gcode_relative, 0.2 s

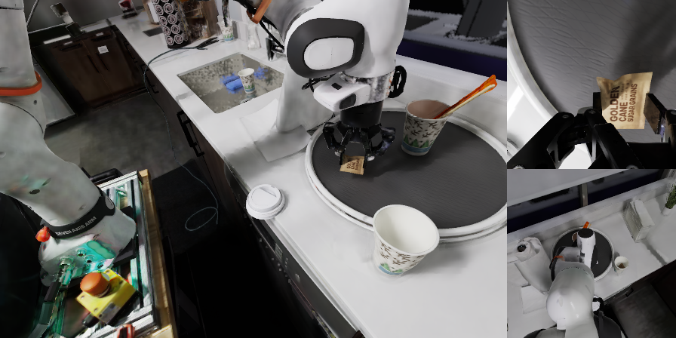R 601 -172 68, 0 -1 -100, 68 -74 1, 46. Camera 282 -495 476, 19 71 -68, 91 -39 -16

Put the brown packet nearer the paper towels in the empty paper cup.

G91 G1 X-12.7 Y-34.0 Z27.0 A-4.5 B3.1 C4.7 S46.0
